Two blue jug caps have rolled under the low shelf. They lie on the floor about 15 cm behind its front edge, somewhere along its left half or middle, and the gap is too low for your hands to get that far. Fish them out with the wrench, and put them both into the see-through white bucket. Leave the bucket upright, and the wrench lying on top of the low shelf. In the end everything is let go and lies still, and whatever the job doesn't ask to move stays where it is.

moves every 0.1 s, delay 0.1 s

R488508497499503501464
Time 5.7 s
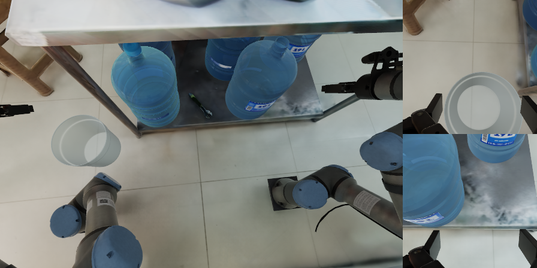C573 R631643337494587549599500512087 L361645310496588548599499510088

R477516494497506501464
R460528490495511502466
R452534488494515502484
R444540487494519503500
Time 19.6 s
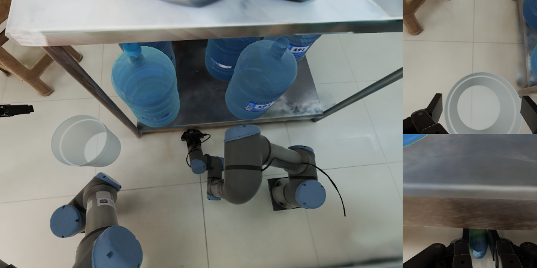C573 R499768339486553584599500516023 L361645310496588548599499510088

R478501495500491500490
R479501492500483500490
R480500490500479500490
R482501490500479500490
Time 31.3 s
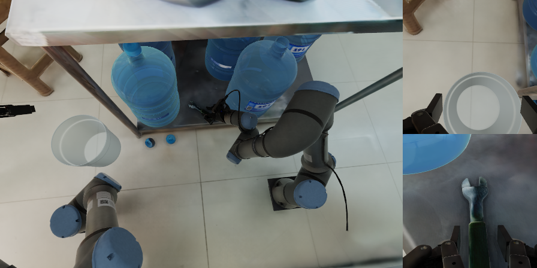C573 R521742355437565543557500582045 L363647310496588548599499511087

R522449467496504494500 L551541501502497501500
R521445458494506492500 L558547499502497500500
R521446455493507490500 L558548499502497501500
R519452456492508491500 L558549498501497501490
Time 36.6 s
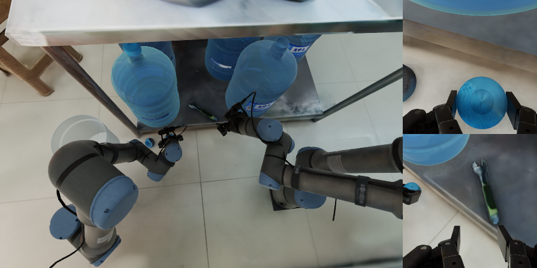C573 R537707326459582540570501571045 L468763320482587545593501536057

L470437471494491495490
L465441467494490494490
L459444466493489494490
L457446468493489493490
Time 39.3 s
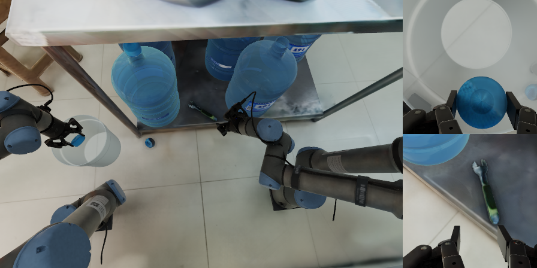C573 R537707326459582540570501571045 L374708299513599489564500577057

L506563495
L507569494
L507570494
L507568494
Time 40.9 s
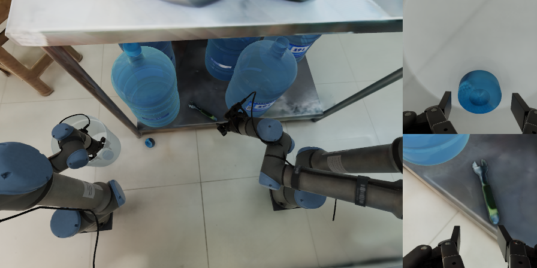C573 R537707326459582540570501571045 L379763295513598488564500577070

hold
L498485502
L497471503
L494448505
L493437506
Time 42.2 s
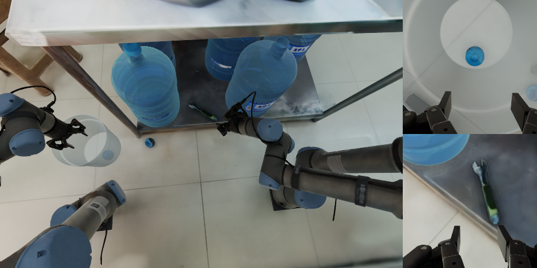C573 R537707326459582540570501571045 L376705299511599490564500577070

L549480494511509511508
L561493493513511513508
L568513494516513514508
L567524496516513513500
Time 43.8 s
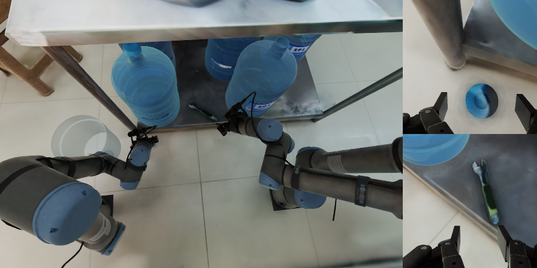C573 R537707326459582540570501571045 L437755314482587546593500537078

L502518502
L501508500
hold
hold
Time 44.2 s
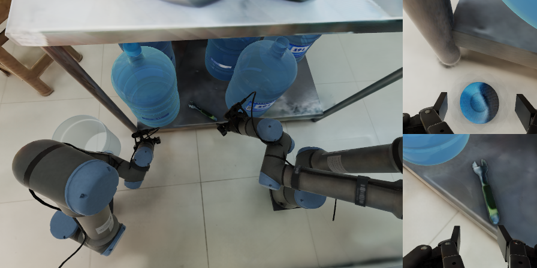C573 R537707326459582540570501571045 L438761315482587546593500536078

hold
L500510500
L500521500
L499526499
L500522500
L500514500
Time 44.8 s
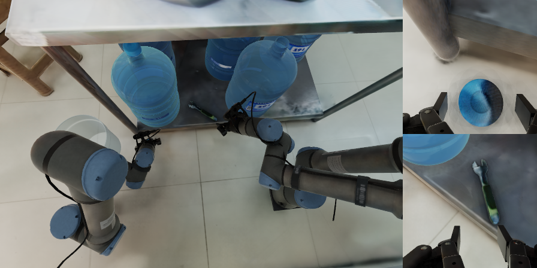C573 R537707326459582540570501571045 L438768315482587546593500536078

L500509501
L500502500501500500460
L500500500501500500460
L500499500500500500460
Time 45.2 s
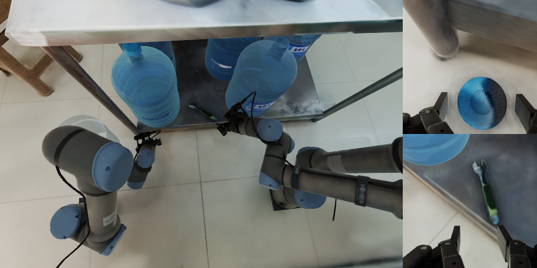C573 R537707326459582540570501571045 L438771315482587547593500536069

L500500499500500500460
L500500499500500500460
L500500499500500500460
L500501499499500501460
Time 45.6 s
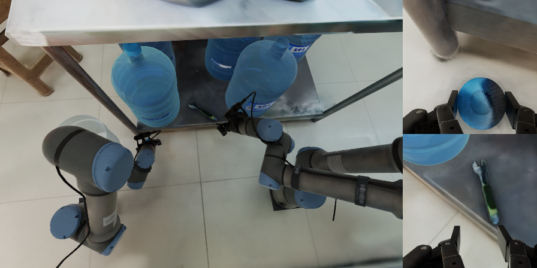C573 R537707326459582540570501571045 L438770315482587547593499536055

hold
hold
hold
hold
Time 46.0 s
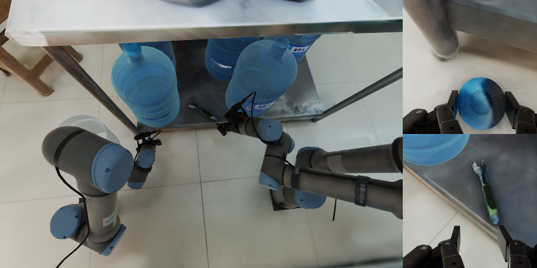C573 R537707326459582540570501571045 L438770315482587546593500536055

L499484499
L498467498499501499490
L494443493497501498490
L491434487494501498490
L485428480492501497490
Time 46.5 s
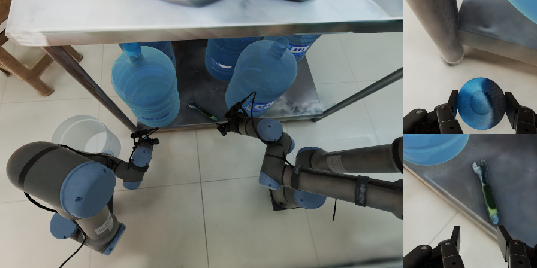C573 R537707326459582540570501571045 L437757313483588543594501535055

L482429477490502497490
L476431474489503496490
L475432473488504496490
L468436473487506495490
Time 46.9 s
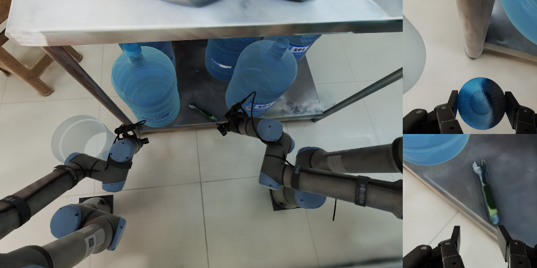C573 R537707326459582540570501571045 L429732304488594531595502532055

L465438473486507495490
L454445475484511496490
L448450477483514496490
L436467485483522497490
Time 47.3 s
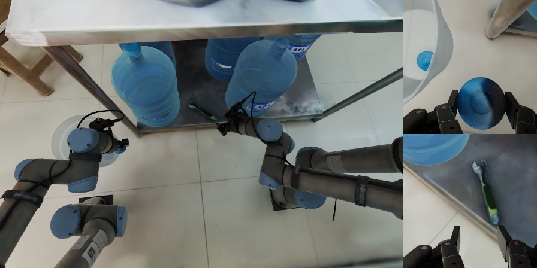C573 R537707326459582540570501571045 L415710293496599512598502521055

L431479492484526498490
L426494504486534500490
L426499512488539501490
L433503518491540502490
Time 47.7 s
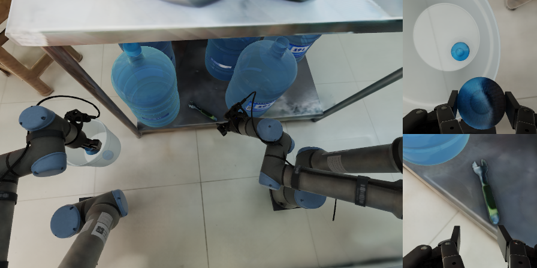C573 R537707326459582540570501571045 L389703291498600493599501485055

L441503519493537502490
L454503518495530502490
L462503515497525502490
L480501509499514502490
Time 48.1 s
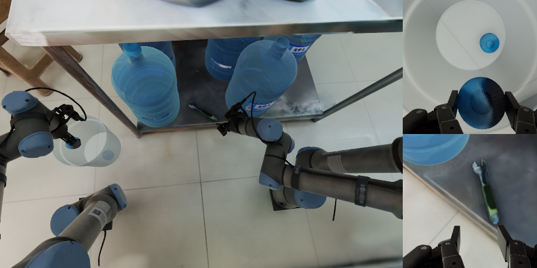C573 R537707326459582540570501571045 L369705297491599486582499443055

L491500504500506501490
hold
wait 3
L499516499
L498533497
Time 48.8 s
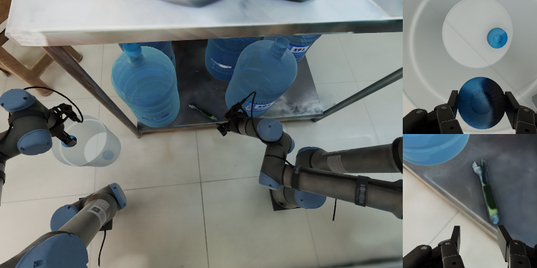C573 R537707326459582540570501571045 L365705299489598487577500436055

L496556494
L495564493
L495571492
L495570492
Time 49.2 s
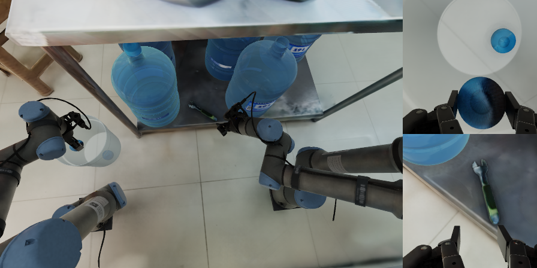C573 R537707326459582540570501571045 L364725297489599487577500436055

L495568492
L496565492
L497557493
L497549494
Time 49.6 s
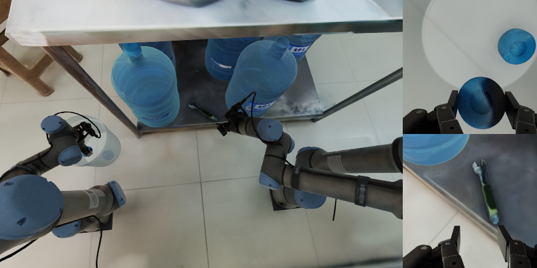C573 R537707326459582540570501571045 L362749295489599487577500436055

L497537495
L498530495
L500515497500500500515
L500506498500500500515
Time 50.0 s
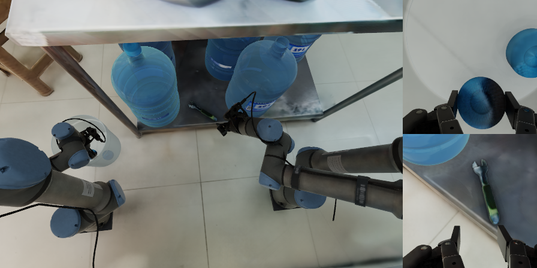C573 R537707326459582540570501571045 L361763294489599487577500436055

L500500499500500500515
L501500499499500500511
hold
hold
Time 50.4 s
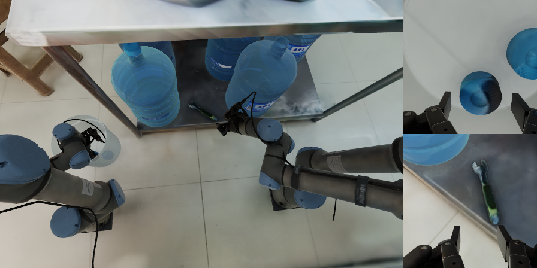C573 R537707326459582540570501571045 L361763294489598487577500436070

hold
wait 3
L501483501
L503466503
L504444507
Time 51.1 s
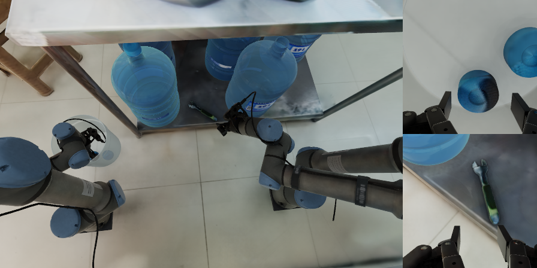C573 R537707326459582540570501571045 L361760293489598486577499436070

L505435508
L505428509
L505428508
L506429508
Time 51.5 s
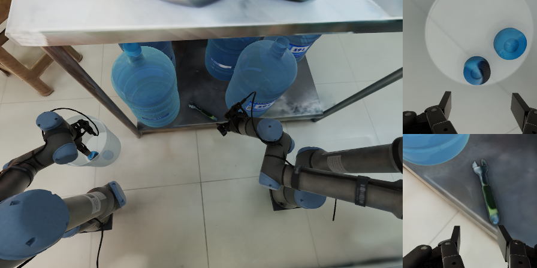C573 R537707326459582540570501571045 L363737296489598486577499436070

L506428508
L505434507
L504440506
L503452504501500500518
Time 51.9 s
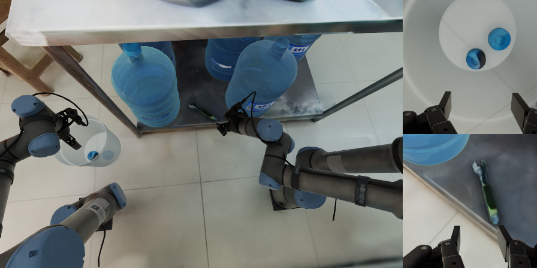C573 R537707326459582540570501571045 L365711298489598486577500436070

L502459503501500500518
L501477502500500500517
L500490501500500500505
hold
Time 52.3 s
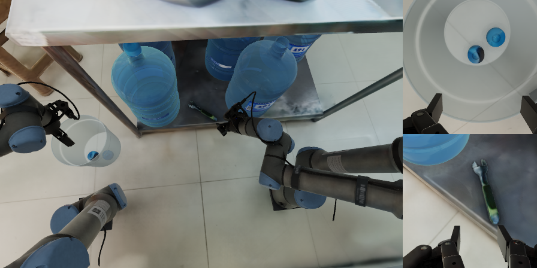C573 R537707326459582540570501571045 L366699299489598486577500436087

hold
hold
hold
hold
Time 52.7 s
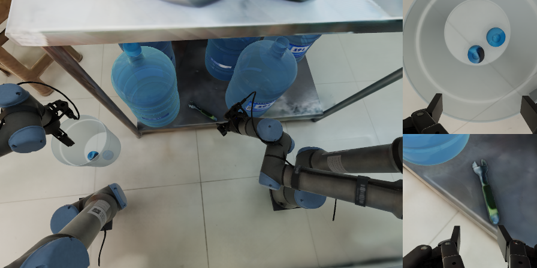C573 R537707326459582540570501571045 L366699299489598487577500436087

hold
hold
hold
hold
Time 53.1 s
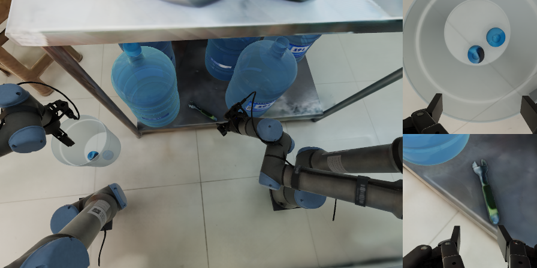C573 R537707326459582540570501571045 L366699299489598487577500436087

hold
hold
hold
hold
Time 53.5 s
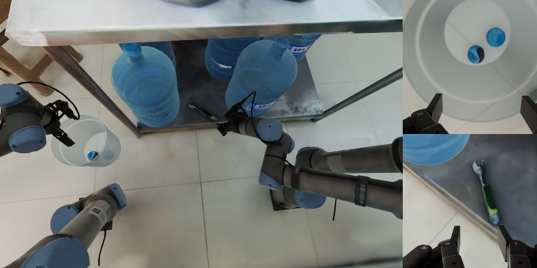C573 R537707326459582540570501571045 L366699299489598487577500436087

done
